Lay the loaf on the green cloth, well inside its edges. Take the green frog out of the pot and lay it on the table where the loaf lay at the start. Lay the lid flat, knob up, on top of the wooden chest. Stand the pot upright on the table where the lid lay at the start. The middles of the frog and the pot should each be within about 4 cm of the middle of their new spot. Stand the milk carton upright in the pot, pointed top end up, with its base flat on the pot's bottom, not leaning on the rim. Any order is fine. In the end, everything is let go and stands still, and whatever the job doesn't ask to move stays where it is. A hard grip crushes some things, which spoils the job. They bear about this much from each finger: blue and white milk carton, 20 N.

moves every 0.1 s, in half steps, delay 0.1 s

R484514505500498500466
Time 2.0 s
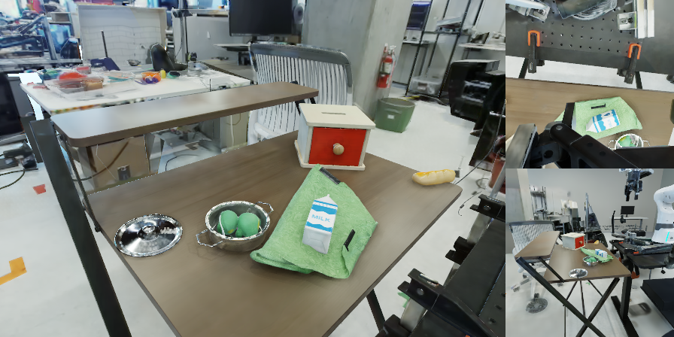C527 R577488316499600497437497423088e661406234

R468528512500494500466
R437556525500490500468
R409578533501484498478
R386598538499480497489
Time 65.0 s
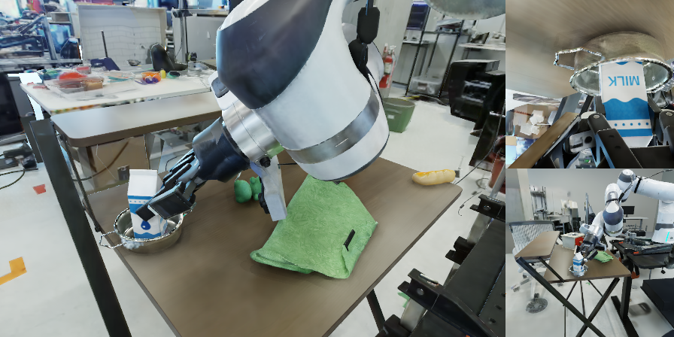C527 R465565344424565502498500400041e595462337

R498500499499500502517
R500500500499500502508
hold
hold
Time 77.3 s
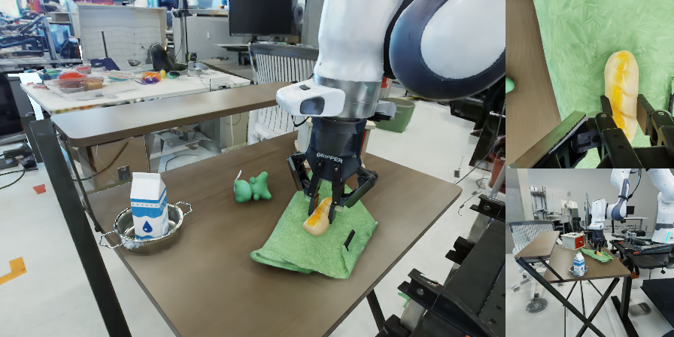C527 R532573354500600501585500448028e599422319

R502494501
R502494501
R503494499500498500526
R503496499498498499526
R503498499498498499526
R501500498498498499518
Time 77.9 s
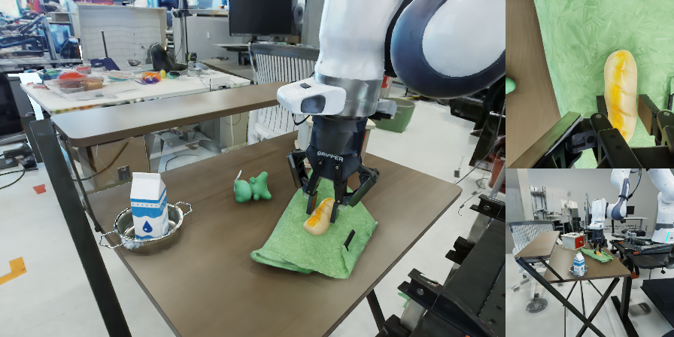C527 R532572354500600501585500448045e599421318

R501500498498498499509
hold
hold
hold
R507482492
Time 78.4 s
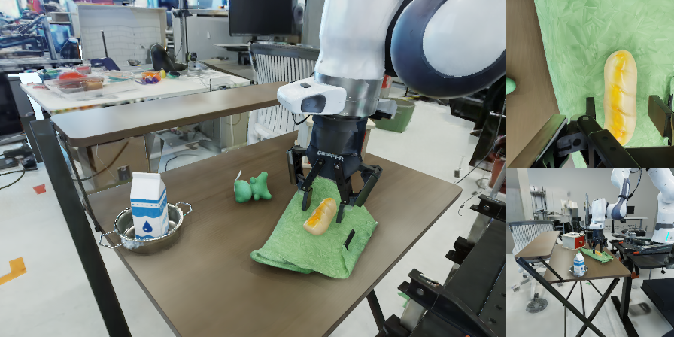C527 R532572354500600501585500448054e600421318

R511462488
R507434492500502500500
R502410496500506500500
R476416519500520500500
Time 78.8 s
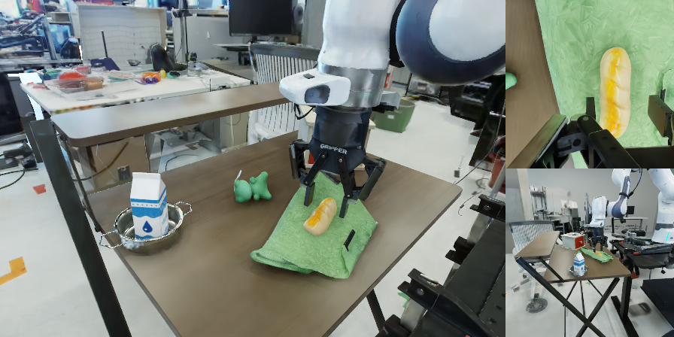C527 R532566354500600500585500448054e602418316

R453430536500532500500
R425464559498550499500
R398494574497566501500
R384518580497572501500
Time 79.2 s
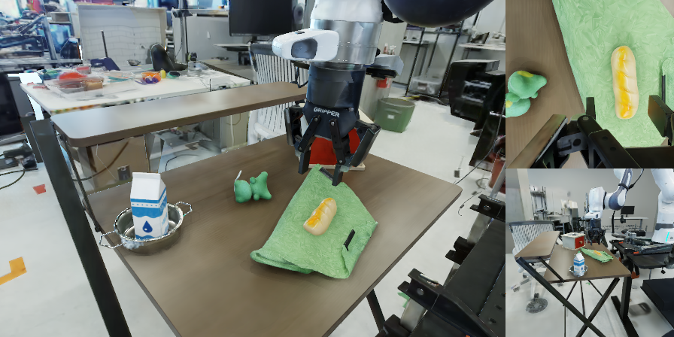C527 R526555360500600502574501433054e602416313

R380538583497572501500
R394550574496564500500
R405550569496558500500
R425546555497546501500
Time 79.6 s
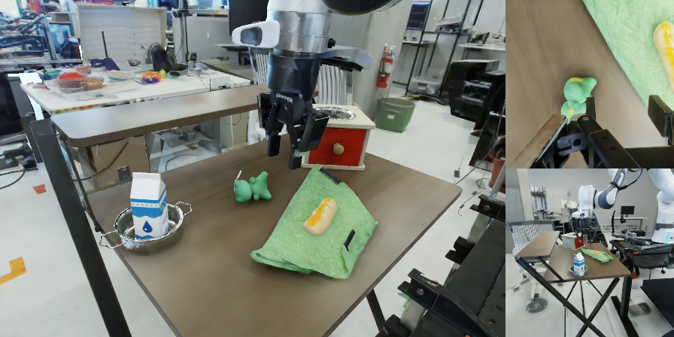C527 R513556370500600501550501413054e595422316

R440538547498536499500
R458532532498524499500
R470526522498516499500
R478522515498512499500
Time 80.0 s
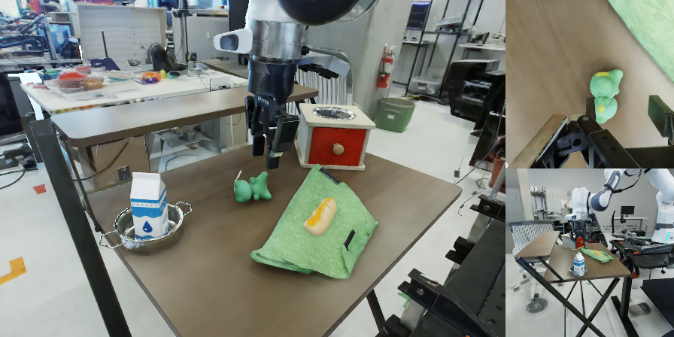C527 R508559374499600501540501408054e591428319

R483520511499510497500
R485520510499510497500
R485520508499508497500
R485518506500506500500
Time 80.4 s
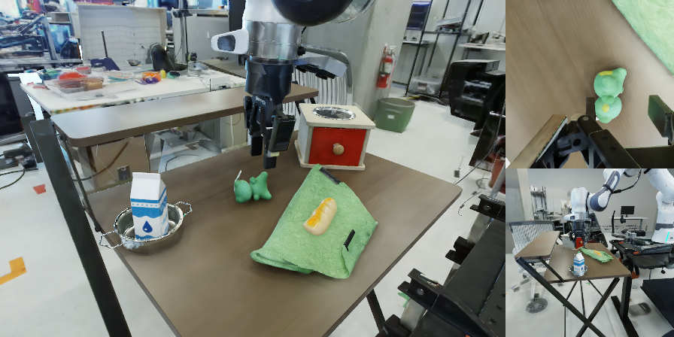C527 R507559375500600500537500407054e589429319

R490514506
R494508506
R499502506
R501498503
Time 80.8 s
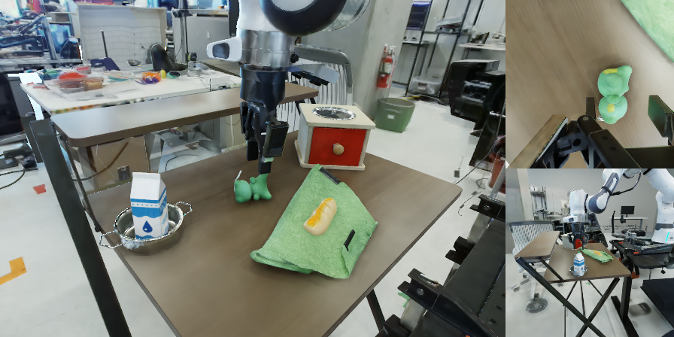C527 R506562375500600500536500407054e588432320

R500496500
R501496498
R502496496
R502496496
R502496496
R502496496
R502496496
R502496496
R497514501
R495532504
R495548504
R494564506
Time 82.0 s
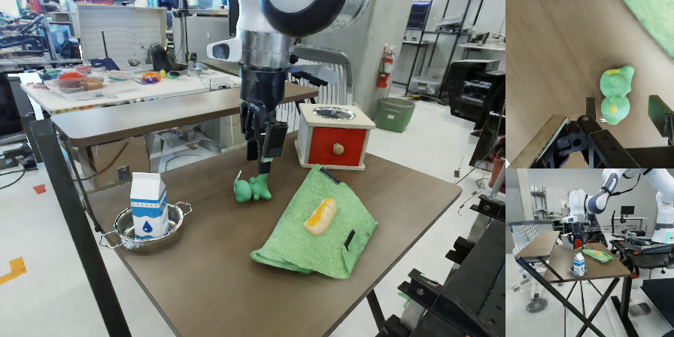C527 R506563375500600500536500407054e587433320

R496566507
R495562509
R494550511
R494538511
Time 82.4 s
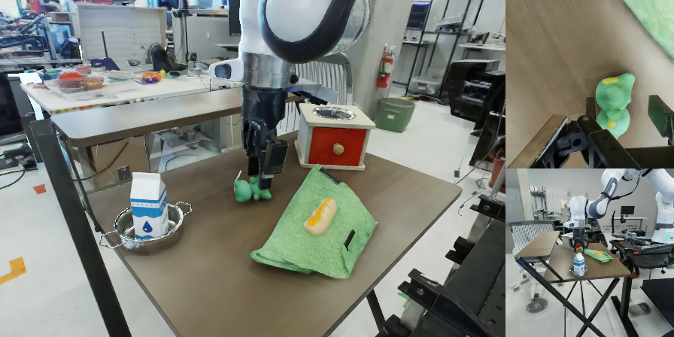C527 R506571374500600499535499406054e586436322

R492530514
R490524518
R494520515
R499518511
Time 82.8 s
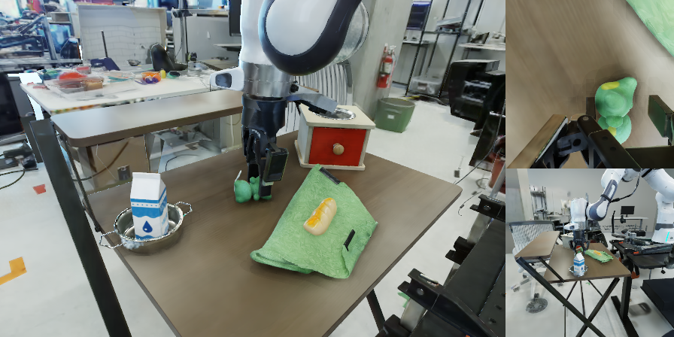C527 R506573374500600499535499406054e585437322

R500516509
R498514508
R498514508
R498514508
R500514509
R500514509
R500514509
R499510506
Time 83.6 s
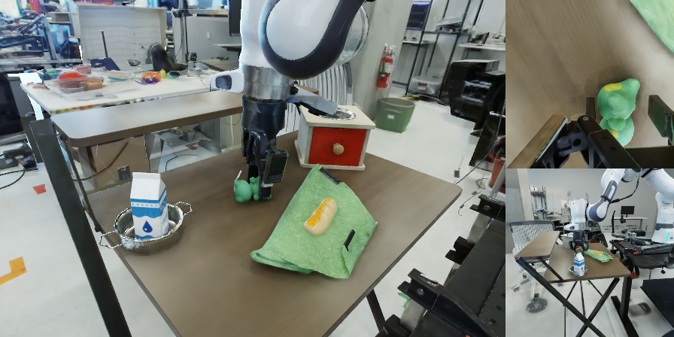C527 R507574374500600500536500407054e585438322

R497506505
R495500504
R495498504
R498498504
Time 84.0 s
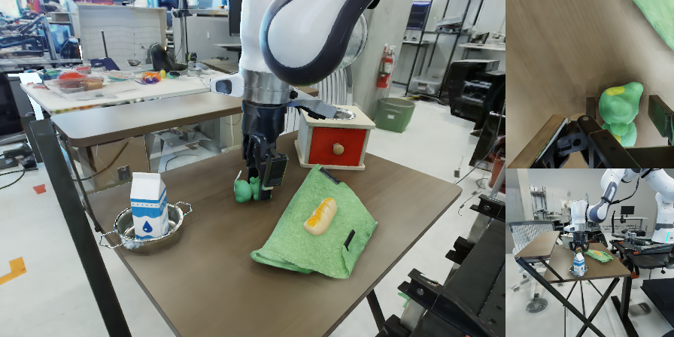C527 R506575375500600500536501407054e585439323

hold
hold
hold
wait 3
R501498498499498497460
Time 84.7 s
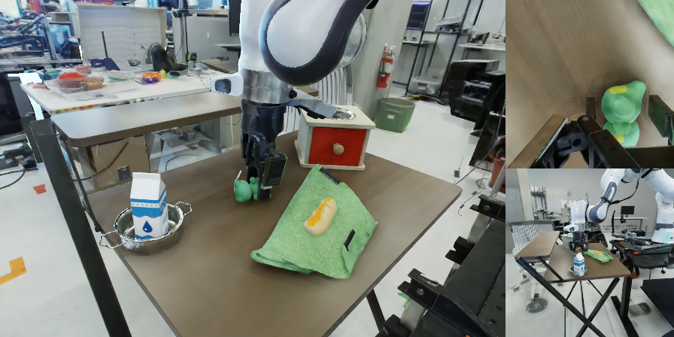C527 R506575375499600501536501407054e585439323

R501498498499498497460
R501498498498498499460
R501500498498500499460
R501500498498500499469
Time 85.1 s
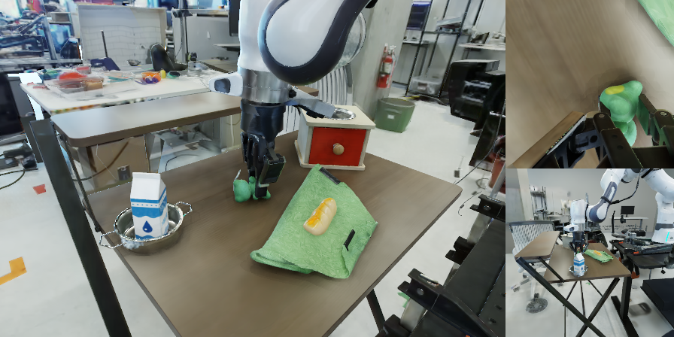C527 R506575375500600501536501407028e585439323

R501500498498500499472
R506478494500500500472
R510456490500500500472
R519428490
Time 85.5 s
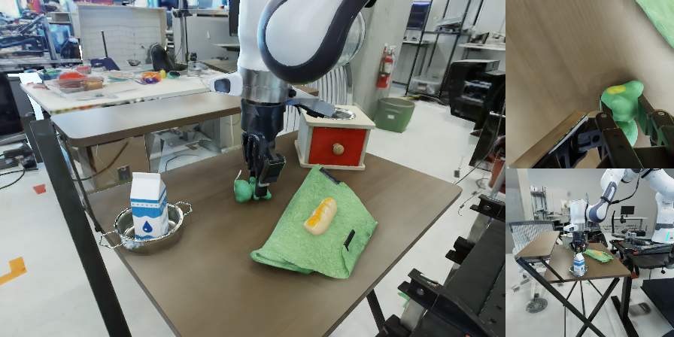C527 R506574375500600501536500407028e585438322

R528402490
R569400499
R607408504
R648436508
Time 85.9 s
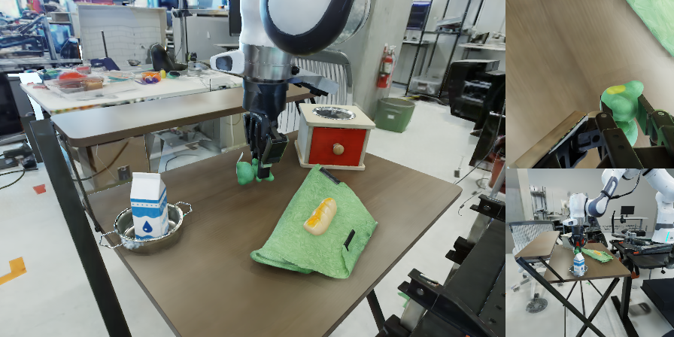C527 R510563379501600503535502406028e589432321

R673458508495496502490
R682476503494496503490
R681484498496496507490
R676488495498496508490
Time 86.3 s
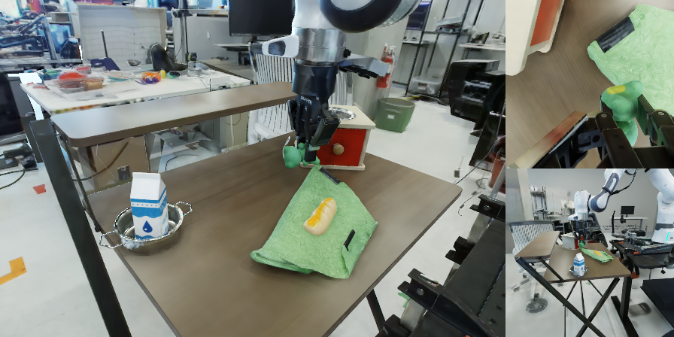C527 R536560386503600501535499406028e601423321

R673488496499496506490
R670486497499496506490
R671484499501496507490
R669484503502498505490
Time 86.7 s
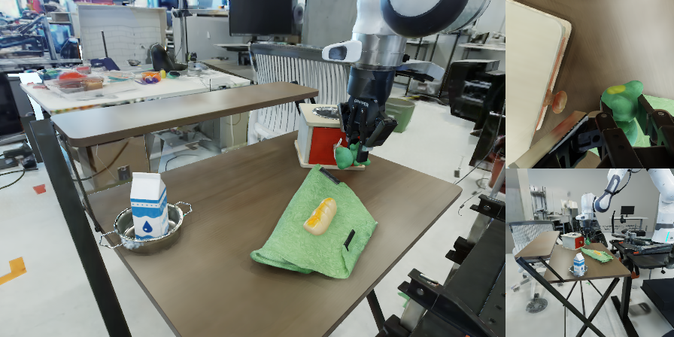C527 R561561390503600499535498407028e612419321

R671484504502498505490
R662490508503498506490
R654496513503496506490
R632510512503496506490
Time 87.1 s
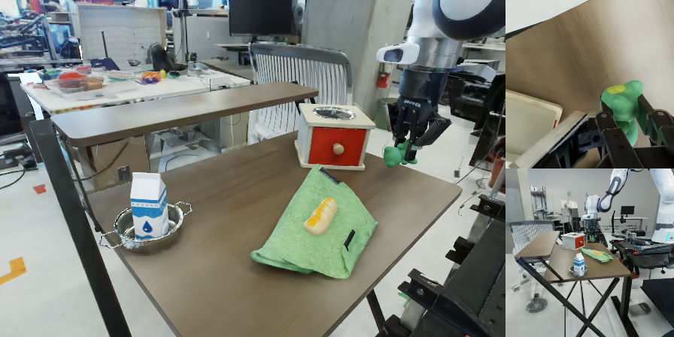C527 R587562395502600499535498406028e622416321

R612522511503496506490
R572536502503496506490
R539550496503498506490
R512552491502496505490
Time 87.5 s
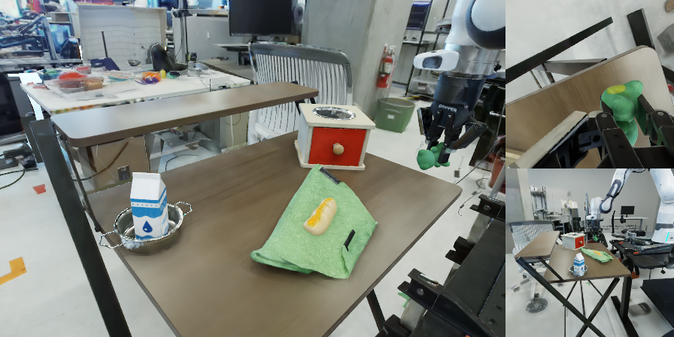C527 R603566398502600499535498406028e627417322

R499546488502496505490
R499534490503496504490
R499524493505496503490
R500516500505496503490
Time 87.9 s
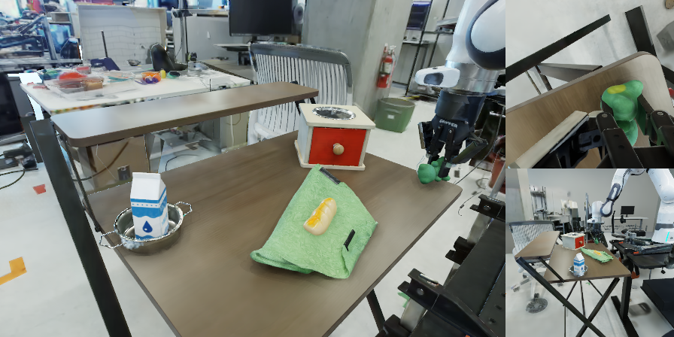C527 R603572396501600498535498406027e628420325

R501512503505496503490
R502508496505496503490
R504504493505496503490
R504502493504496502490
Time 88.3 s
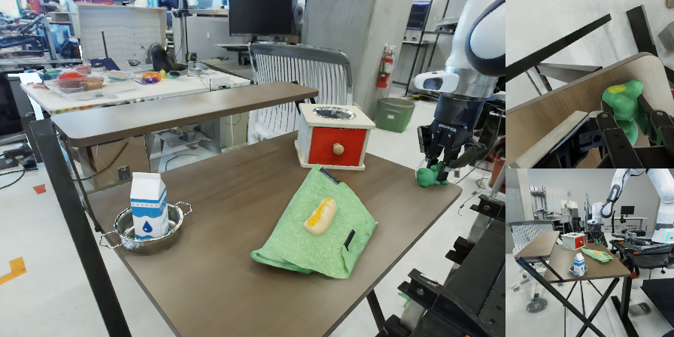C527 R603574395501600498535498406027e627421326

R502500492
R502500492504496502490
R502500492504496502490
R502500492504496502490
R502500492504496502490
R502500492
R504500493
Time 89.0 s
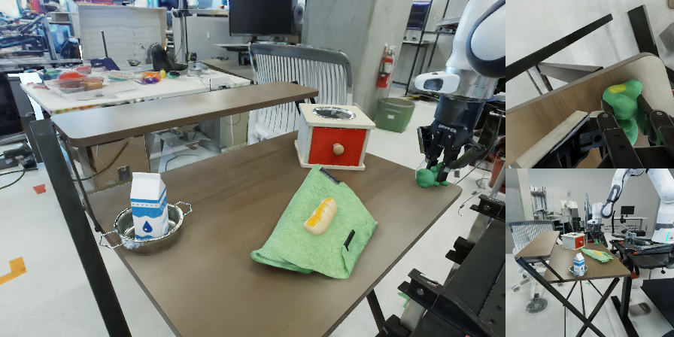C527 R603574396500600499536499407026e627421326

R505498491
R505498491
R505500491
R504500493
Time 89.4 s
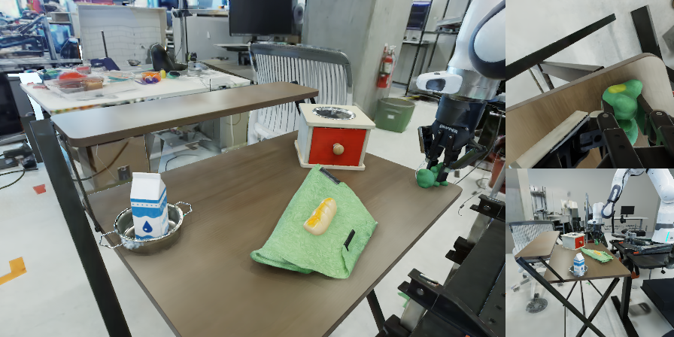C527 R603574395500600501537501407026e628421326

R504500493
R501500494
R500500496
hold
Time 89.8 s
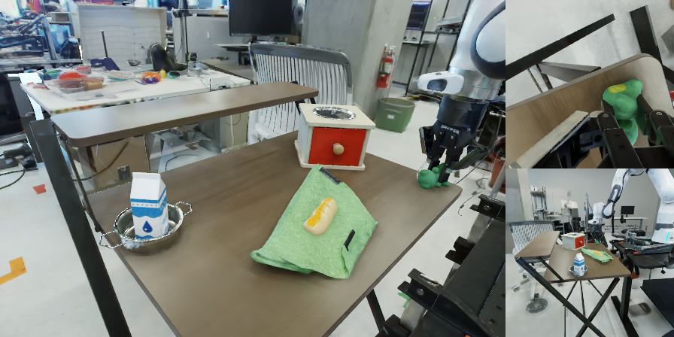C527 R603574395500600500537500407026e628421326

hold
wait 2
R500500500500500500529
R500500500500500500529
R500500500500500500529
